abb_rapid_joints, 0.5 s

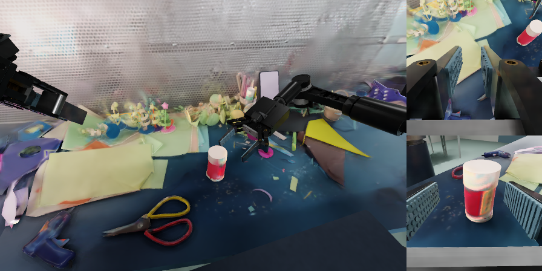R joints -11 43 -57 159 102 -105, 434 -195 80, -43 86 -26, 90 44 -1, 72. L joints -58 49 -94 57 -90 151, 410 119 284, 47 -33 -82, -57 -82 0, 21. Torso joints 0. Base. Head -16 42. Camera 104 -15 466, 71 -21 -67, -28 -96 0
T_ROB_R: MoveAbsJ [-11.4,43.4,-56.6,159.5,102.4,-105.1], vmax, fine, tool0;
T_ROB_R: g_MoveTo 72.4;
T_ROB_L: MoveAbsJ [-57.8,49.4,-93.9,56.7,-89.7,151.5], vmax, fine, tool0;
T_ROB_L: g_MoveTo 21.5;
Set_torso [0.1];
Set_base [0.0,0.0,0.0];
Set_head [-16.5,42.0];

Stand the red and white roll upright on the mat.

T_ROB_R: MoveAbsJ [-3.7,31.8,-69.6,162.8,103.1,-97.6], vmax, fine, tool0;
T_ROB_R: g_MoveTo 73.3;
T_ROB_L: g_MoveTo 23.0;
Set_base [0.0,0.0,-0.1];
Set_head [-16.4,41.9];
